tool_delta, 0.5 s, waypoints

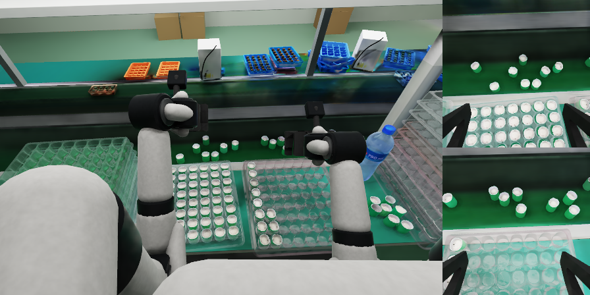R 237 468 477, 2 66 75, 100 -1 -1, 89. L -107 377 482, 1 66 75, 100 0 -1, 89. Base. Camera 673, -1 71 70, 100 2 0

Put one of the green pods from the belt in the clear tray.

R500499500501499500500 L500499500500500500500 B525504500
